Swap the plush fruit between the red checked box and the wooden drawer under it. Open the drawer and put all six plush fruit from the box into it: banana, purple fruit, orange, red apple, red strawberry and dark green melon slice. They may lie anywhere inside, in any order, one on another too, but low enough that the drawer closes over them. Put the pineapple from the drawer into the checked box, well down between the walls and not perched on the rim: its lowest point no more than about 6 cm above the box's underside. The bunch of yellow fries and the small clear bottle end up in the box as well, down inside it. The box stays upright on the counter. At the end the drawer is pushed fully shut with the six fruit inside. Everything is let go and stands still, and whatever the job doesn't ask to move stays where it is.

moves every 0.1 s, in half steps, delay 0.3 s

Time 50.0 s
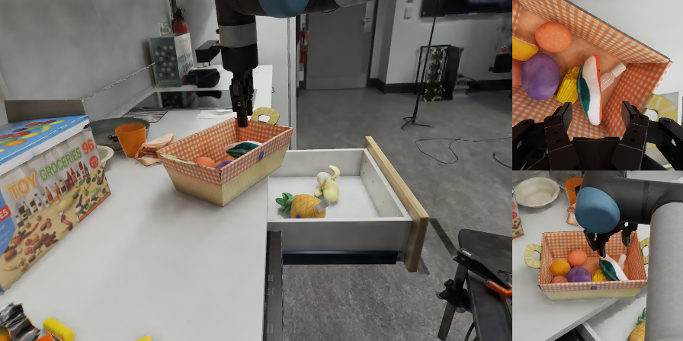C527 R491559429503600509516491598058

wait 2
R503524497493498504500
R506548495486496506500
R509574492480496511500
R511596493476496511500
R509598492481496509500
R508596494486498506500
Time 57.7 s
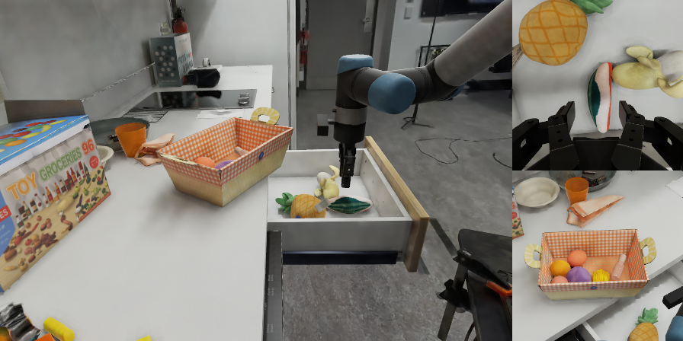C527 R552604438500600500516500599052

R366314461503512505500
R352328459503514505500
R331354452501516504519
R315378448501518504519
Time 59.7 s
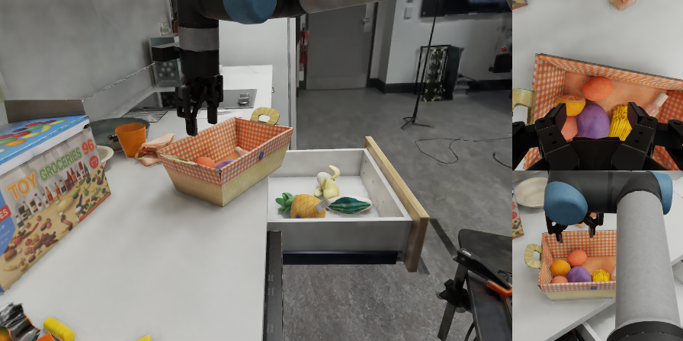C527 R468560416492600504542500591071

hold
hold
hold
hold
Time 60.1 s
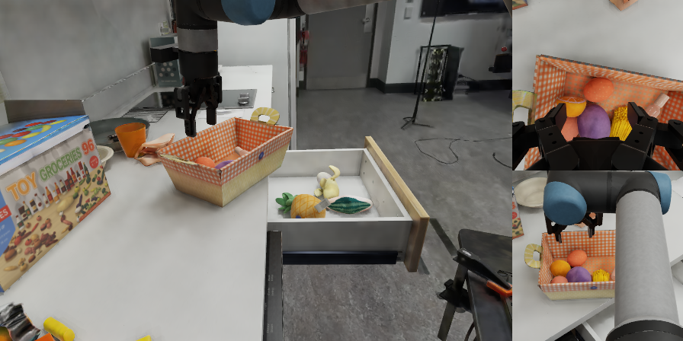C527 R467560416492600503542500591071

R499526502
R499552504500502500500
R496586505
R496610507499504502500
R494612506
R494606506
R494592505
R497580503
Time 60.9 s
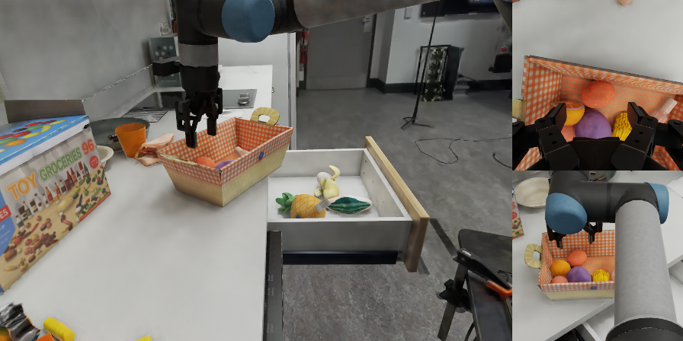C527 R467568416492600503543500590071

R499560502
R499542502
R500526500500502500460
R500518500500502500460
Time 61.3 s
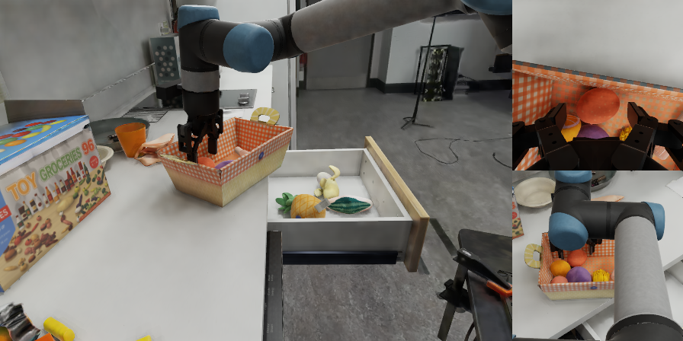C527 R466580417491600503544501590071

R502512501500502500460
R502508501
R502506501499500498460
R502506501499500498460
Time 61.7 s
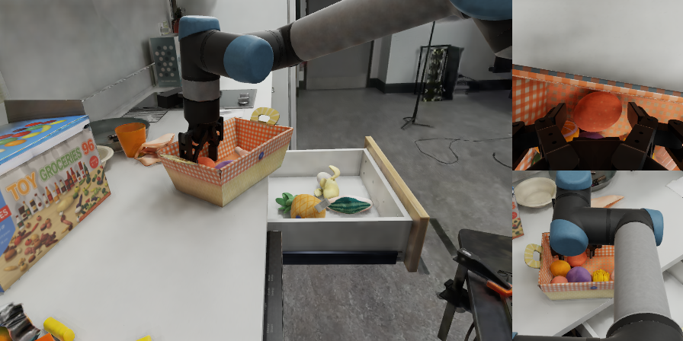C527 R466583417491600504544501590066

R502504501499500498460
R502502501500500500460
R500500500500500500460
hold
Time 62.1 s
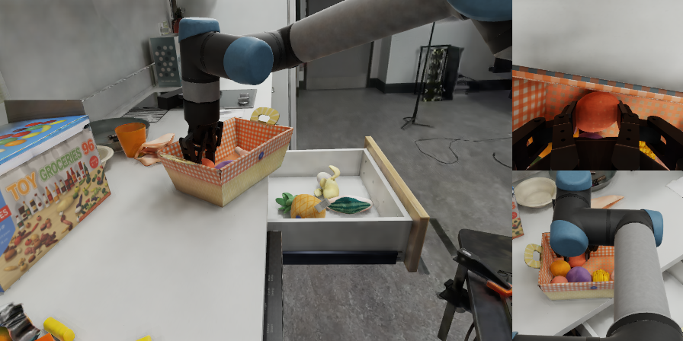C527 R466584417491600503544501590042

hold
R502472499
R504444499
R509400497
R511360497
R530336497
R549324498
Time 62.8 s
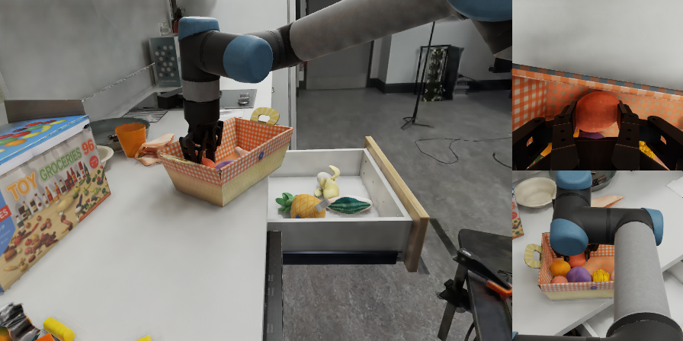C527 R466582417492600503544501590042

R597356503
R641392505501500498490
R677438508
R702476510
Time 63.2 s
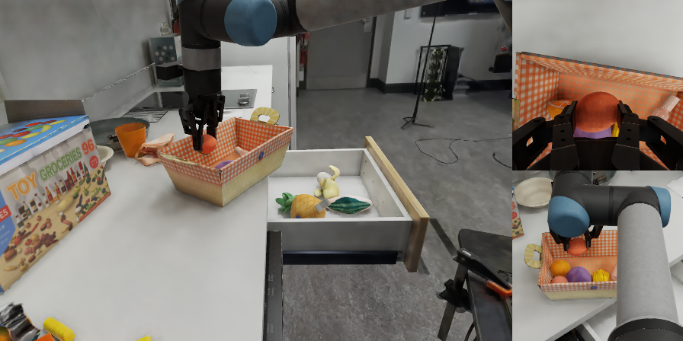C527 R468569416493600502545501590042

R715500509499500496490
R721514509
R723520510
R725524510499500496490
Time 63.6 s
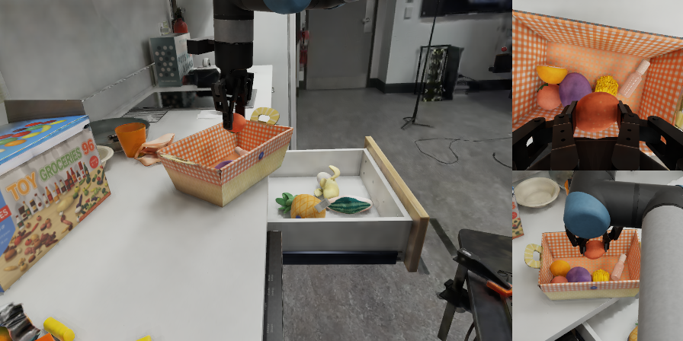C527 R488557418494600502545501590042

R723530510
R723536510499500496490
R713560509
R703580508499500496490
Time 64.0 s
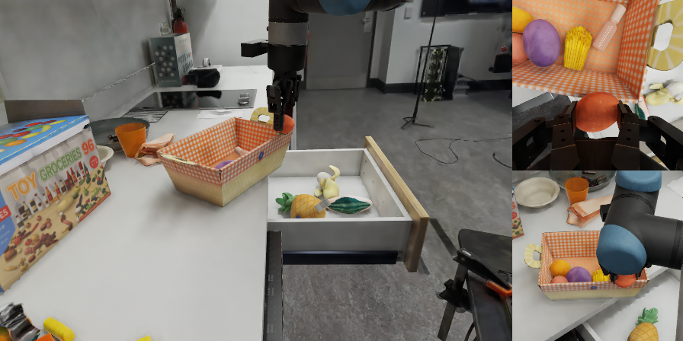C527 R515560419496600502545501589042

R675616508
R653644505
R620672505499500498490
R593690503
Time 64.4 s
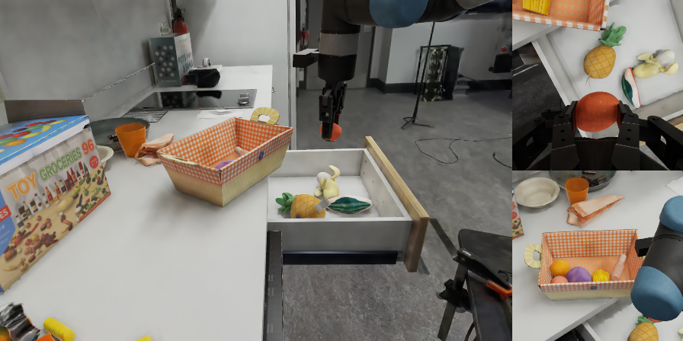C527 R538566420497600501545500589042

R571698501499500498490
R556702500
R542680498
R532660499
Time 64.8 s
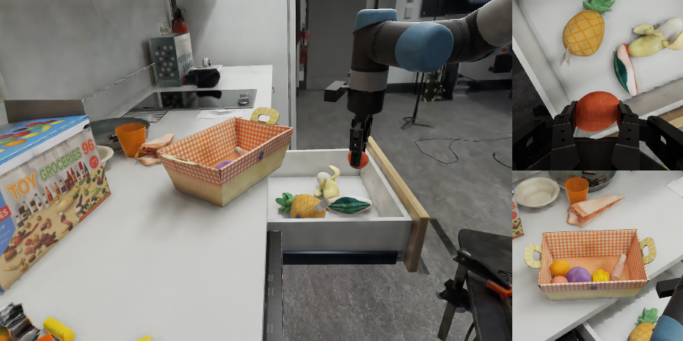C527 R556587421499600500545501589042

R521632498
R515614498
R509596499
R506584500
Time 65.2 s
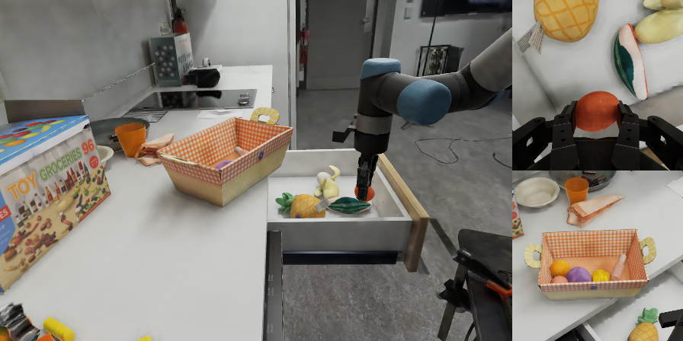C527 R562609422499600500545501589042

R504560501501500498524
R502540501501500498524
R502524501501500498524
R500512500501500498524
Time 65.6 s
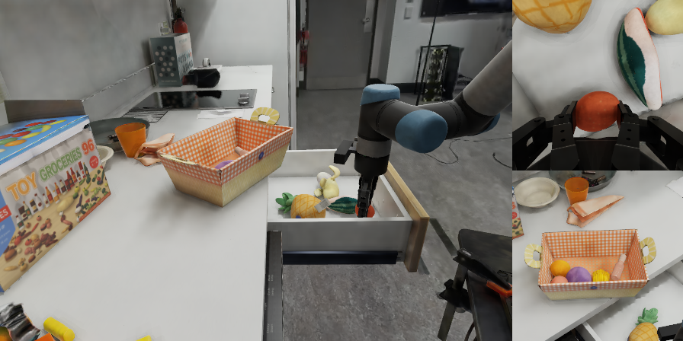C527 R563622421500600500545501589042

R500506500502500501523
R498502499502500501509
hold
hold
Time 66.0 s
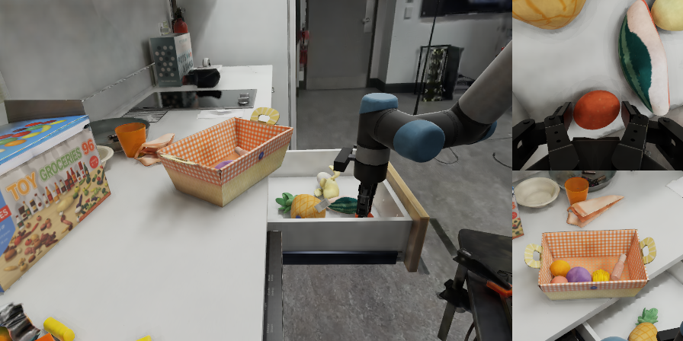C527 R563626421500600500545500589061

hold
hold
hold
hold
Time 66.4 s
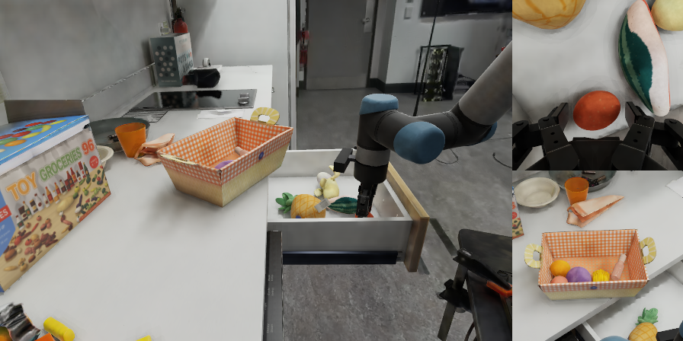C527 R563626421500600500545500589066

R500470500
R500442500
R482402499
R465370500498500499500
R432346496496500501500
R404330494494500500500
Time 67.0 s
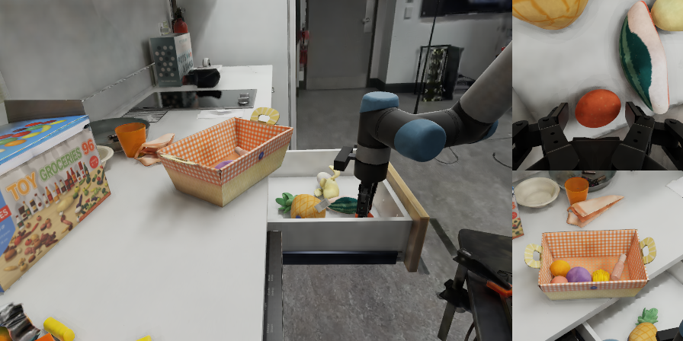C527 R563625421500600500545500589066

R384322490492500500500
R370318487492500500500
R362314485492500500500
R358314486492500500500
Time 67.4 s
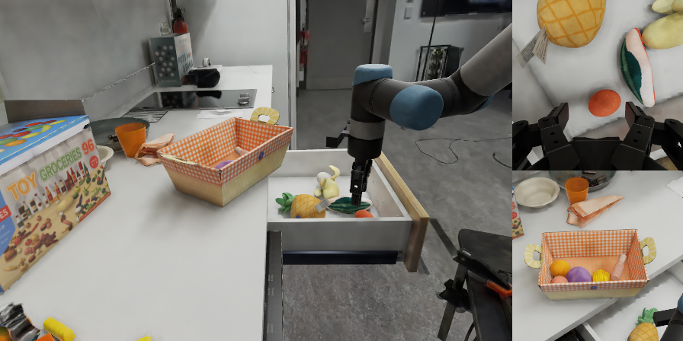C527 R556607421500600498545501589066

R352318484491500501500
R348320483491500501500
R336338481489500501500
R324354480487500500500
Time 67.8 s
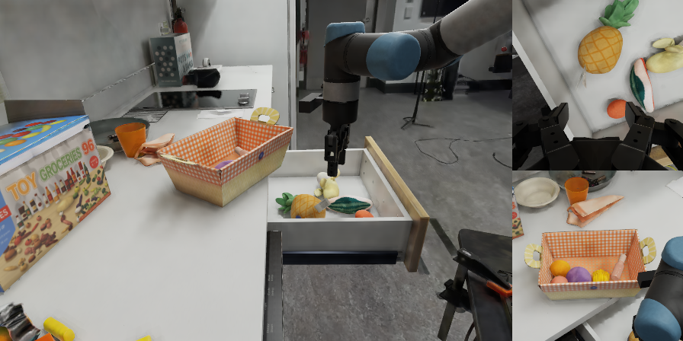C527 R540586419501600494545505589066

R308384479485500500519
R296410477484500499519
R296444477482500499519
R298470476482500499519
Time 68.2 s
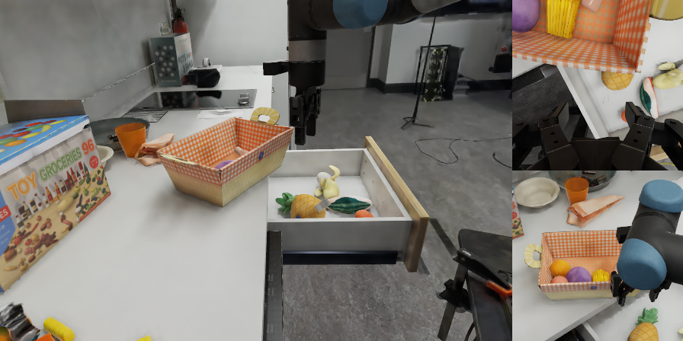C527 R521567417500600490545509589066

R329490479484500499510
R359504482487500500500
R404506487492500500500
R442506493
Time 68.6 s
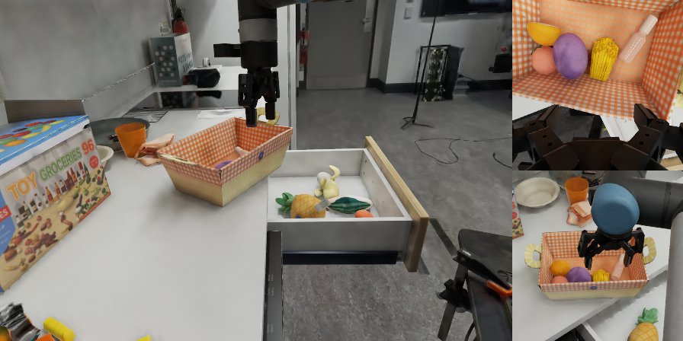C527 R497558415500599483545515588085

R468504496
R484502499
R492500500
hold
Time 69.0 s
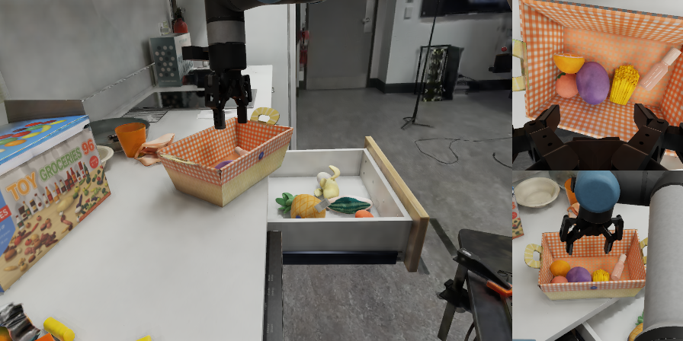C527 R483559413501598479545518587085

hold
hold
hold
hold
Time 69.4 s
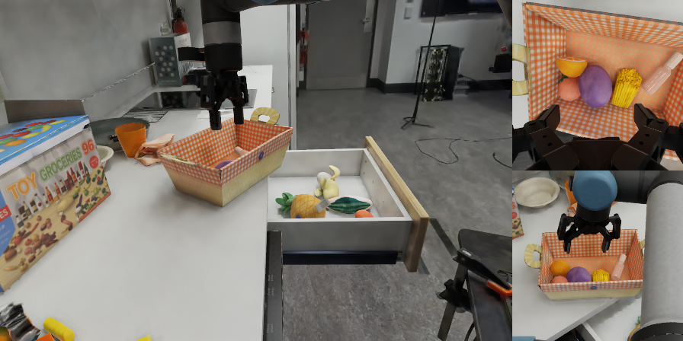C527 R482559413501598479545519587085

hold
R501526496501496502500
R499550491503494505500
R498580485506490508500
R498598480507490511500
R498598479506490508500
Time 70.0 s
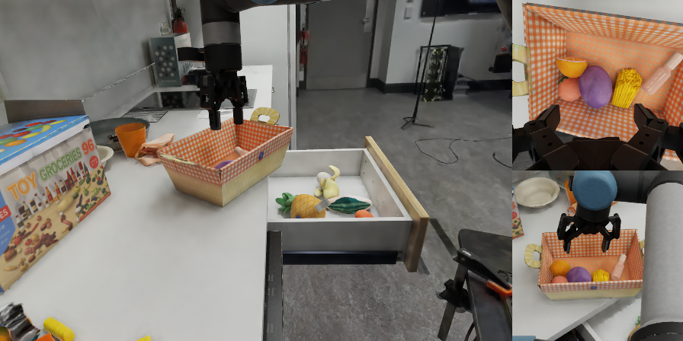C527 R482560413501598479545519588085

R498592479505494506500
R500580481
R499570483
R500552487502498501482
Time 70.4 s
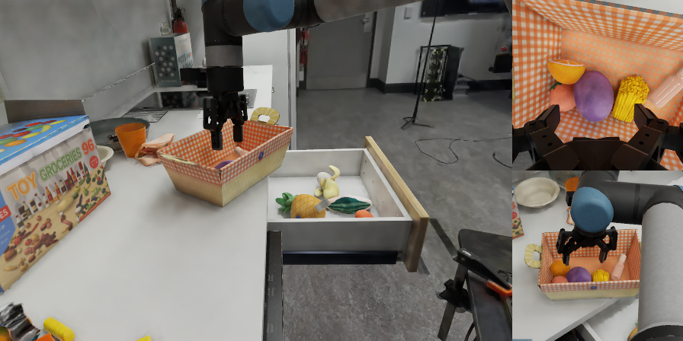C527 R481571411498598481541518589085

R500538492500500500482
R502526499511496493482
R505520504519494485490
R506516508525492480491
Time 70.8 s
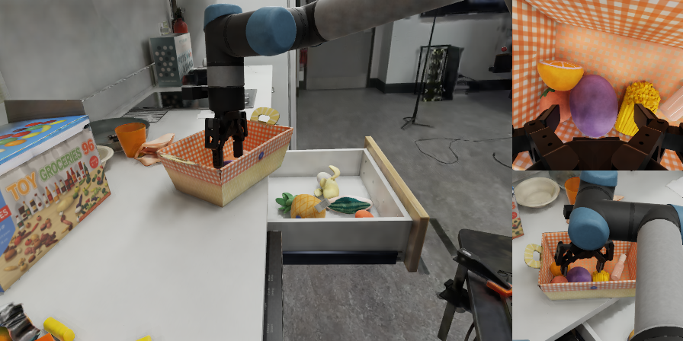C527 R481578409497598482540518590085

R507514511529492480500
R505512510522494484500
R504508507516496488500
R503506505511498493460
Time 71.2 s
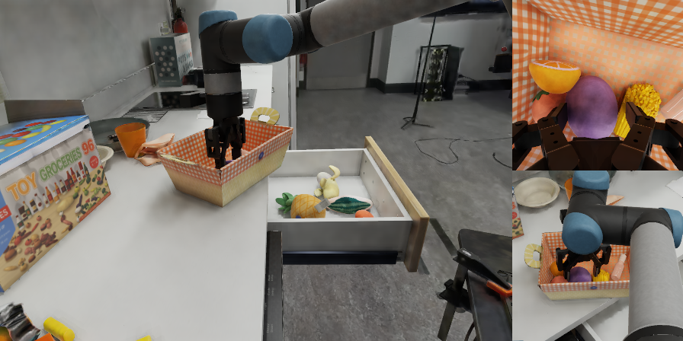C527 R481581409502599488538511592067

R501504502505498497460
R501504502502498499460
hold
R502504501500500500460
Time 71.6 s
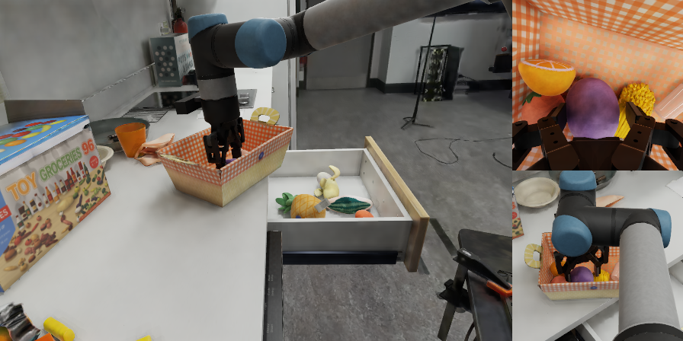C527 R482582410508600495537502593067

R502504501500500500460
R502502499500500500460
R502502499500500500460
hold
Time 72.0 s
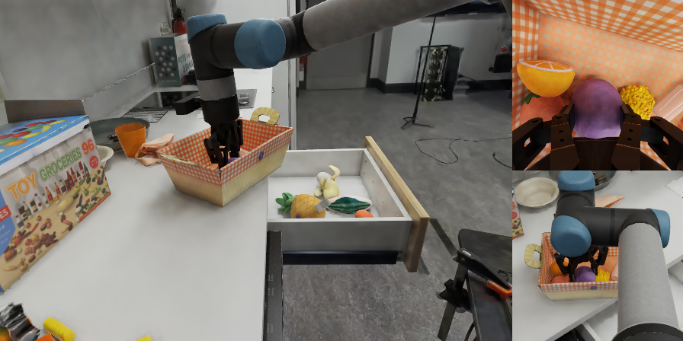C527 R482583410508600496536501593046

hold
hold
R500472500
R498446501
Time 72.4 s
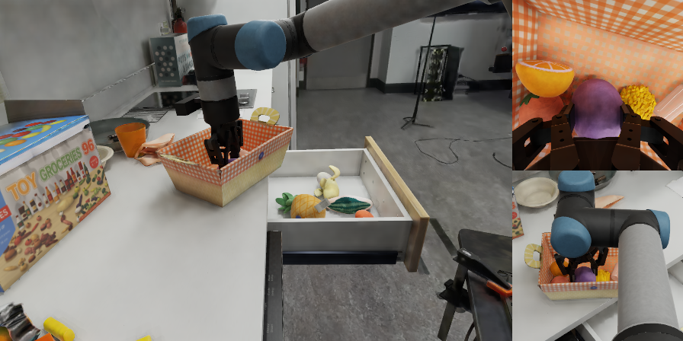C527 R482583410508600496536501593046

R493402502
R490364505
R493336515
R500318521
R530332551502500507490
R563350580503500509490
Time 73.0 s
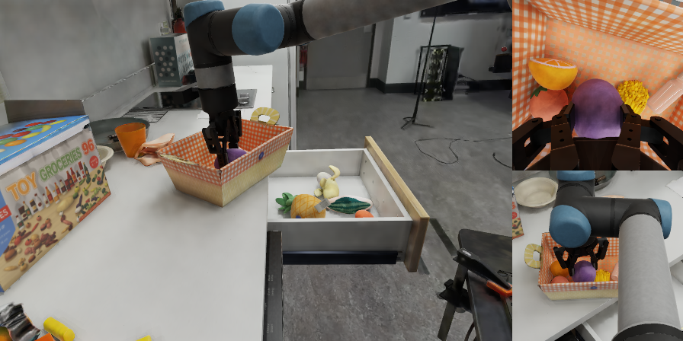C527 R481575411509600496536501593046

R596386611502500513490
R621418631504502516490
R638440645503502518490
R646456651503502518490
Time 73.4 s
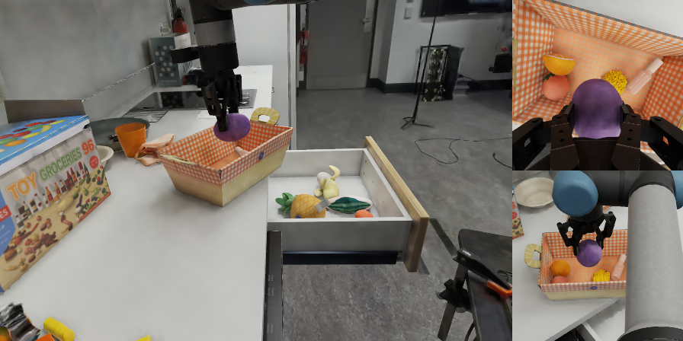C527 R484557416507600496536501593046

R651466655503500518490
R653470656503500518490
R653486656505500518490
R653498656504500520490
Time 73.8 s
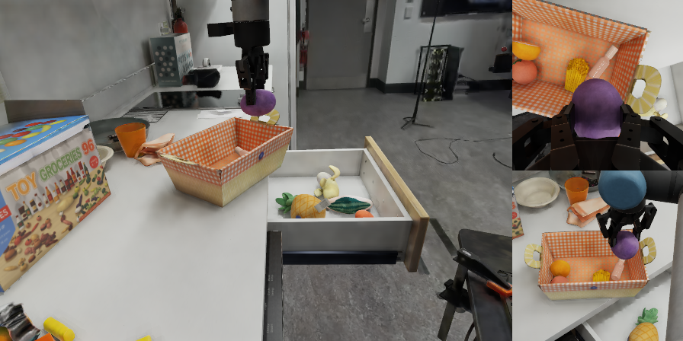C527 R497550430502600497536502593046

R641536648504500520490
R631568638504500520490
R603612615503502518490
R578650593504502516490
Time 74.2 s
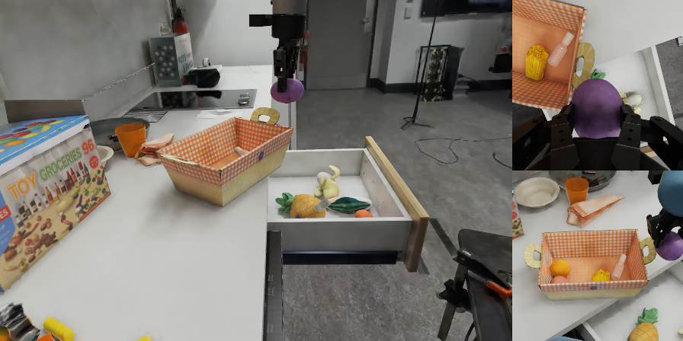C527 R517548452494600498536504593046

R548680563502502513490
R526698539503500511490
R508708521501500511490
R497714510501500509490
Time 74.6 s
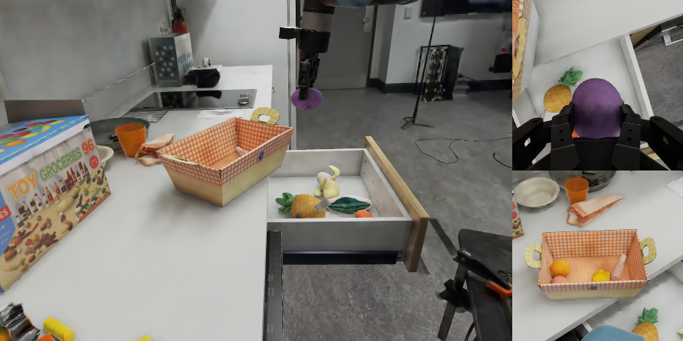C527 R530560466487599500536505593045

R491710503501500509490
R487706500501500509490
R489680501500500506490
R490654499
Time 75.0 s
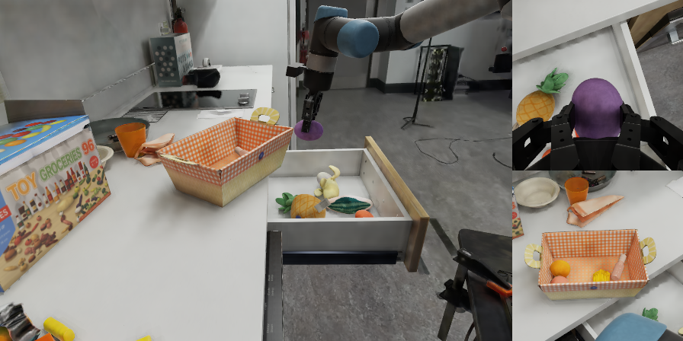C527 R532585470483599500536506593045

R494628500
R496608501
R498592501
R498582499
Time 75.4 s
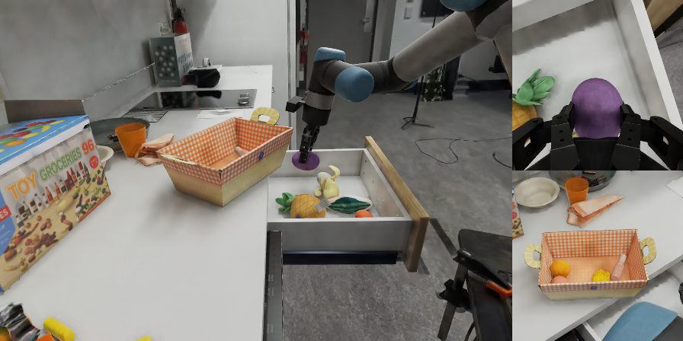C527 R531607470480598501535506593045

R498560499499500502531
R498540499499500502531
R498522499499500502531
R498510501499500502531
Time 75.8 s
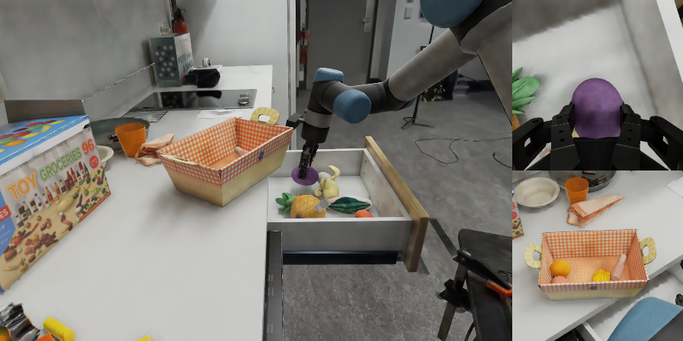C527 R531619470480598501535506593045

R498504501499502502529
R499500502500502500514
hold
hold
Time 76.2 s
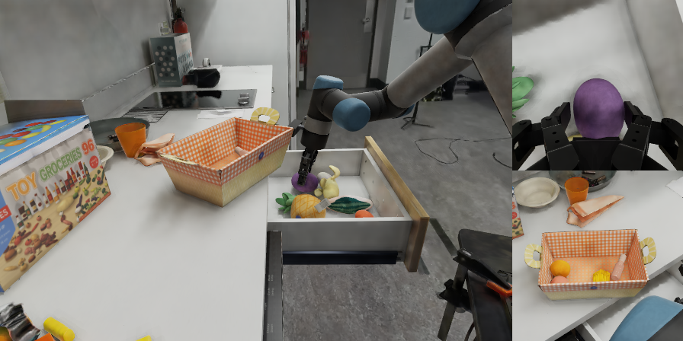C527 R531623470480598501535507593062

hold
R500470500
R500444500
R497400495499498502500
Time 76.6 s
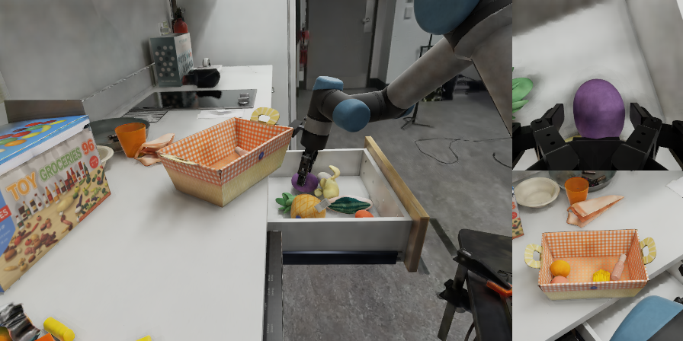C527 R530624470479598500536507593076

R497366491498496501500
R492332479493492502500
R490306465489490503500
R486290456486488504500
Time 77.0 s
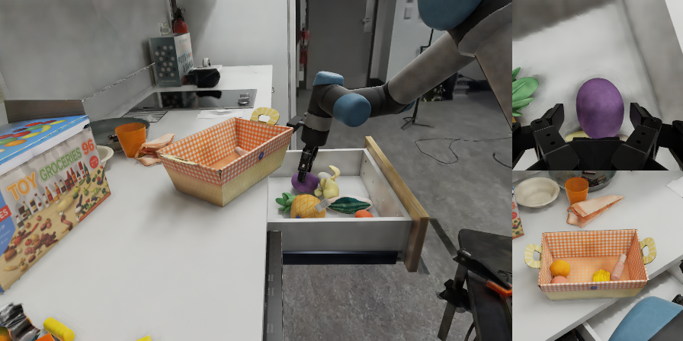C527 R531619470480598500536507593076

R482280449484486505500
R482276444484484505500
R480274442484484505500
R470278432481482507500
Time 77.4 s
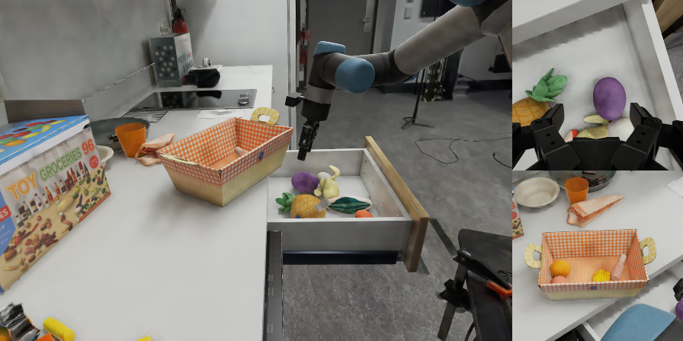C527 R530602467479598496534511594076

R461282423477480508500
R435304405472476508500
R413324388468472509500
R385368371464468510488
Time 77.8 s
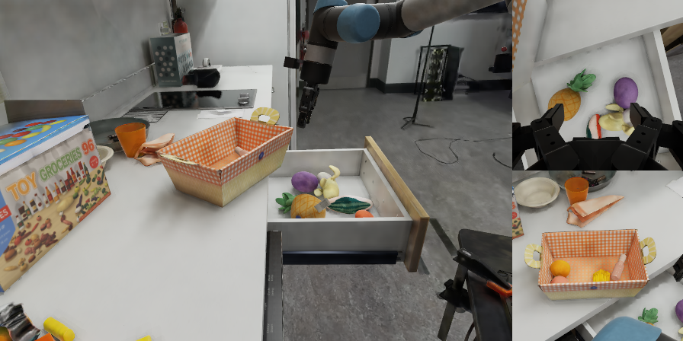C527 R528576461478597487528519594076

R363406360459466511488
R348454355457466512488
R338492354457466512490
R341516364459468511500
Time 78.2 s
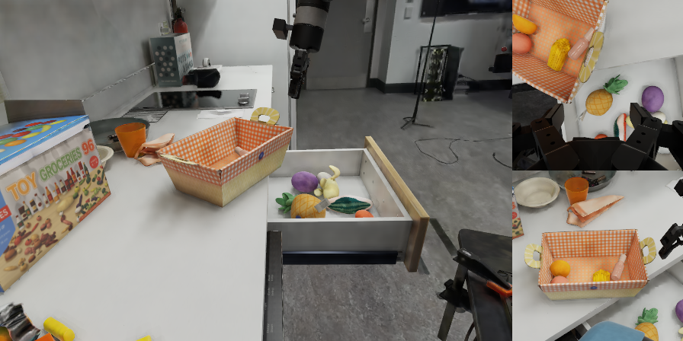C527 R518552448477593471516533593076

R347530370462468509500
R370530391469474507500
R393528411473478506500
R427518438482486505500
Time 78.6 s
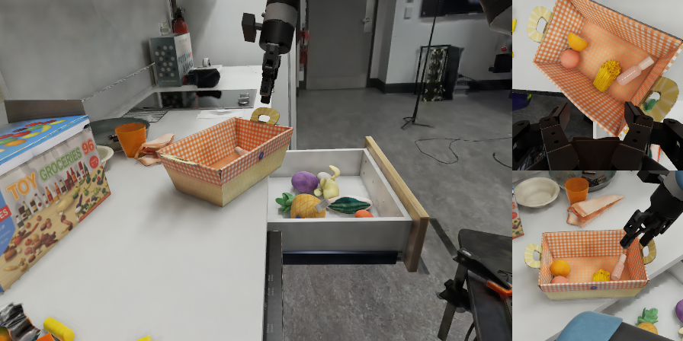C527 R499550431478585452501549587064

R455512461489490503500
R475506478493494502500
R487502488
R492500493
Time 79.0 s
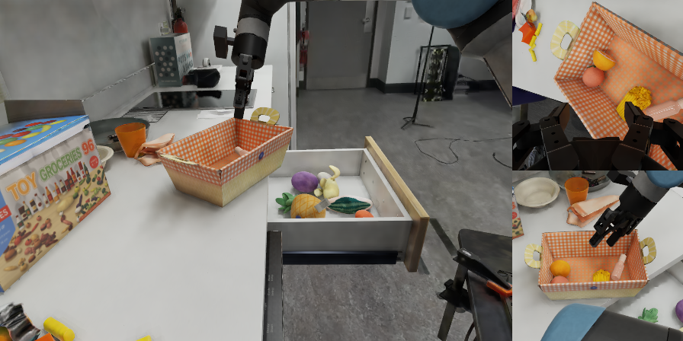C527 R486553420481578441492559580064

R495498496
R497498497
hold
hold
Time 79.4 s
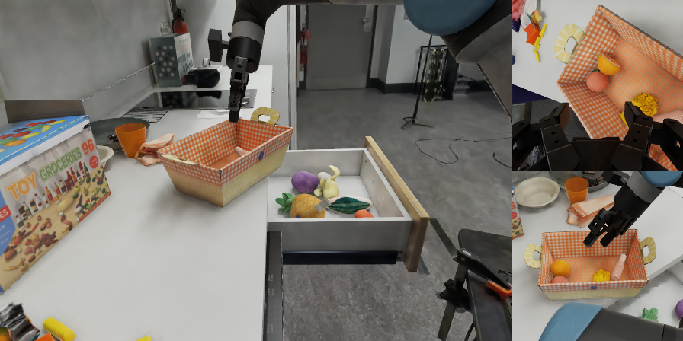C527 R484554418481577439491561579064

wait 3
R492520485502496501500
R485542468502492499500
R473576439503484497500
R463602417503476497500
R464616405503478497500
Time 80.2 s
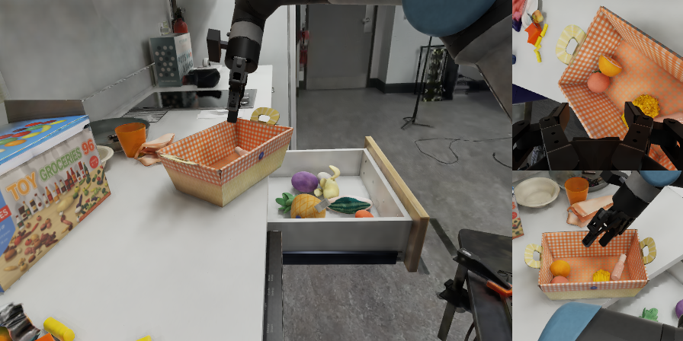C527 R483554417482577438490561579064

R468622400503482497500
R477612411502488499500
R484596422502492499500
R491578434
